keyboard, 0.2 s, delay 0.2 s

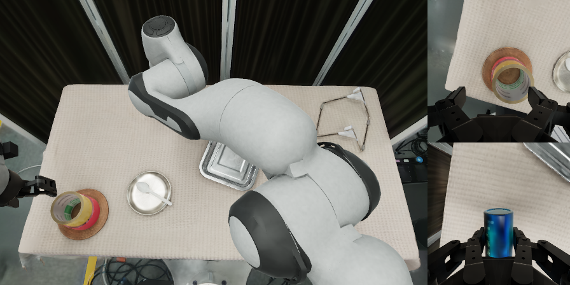R -128 758 468, -3 100 6, 26 6 -96, 37. L -447 677 137, 0 100 0, 96 0 29, 85. Camera 873, 0 92 39, 100 0 0

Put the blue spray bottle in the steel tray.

R> d26 s12 q6 x37 L> x1
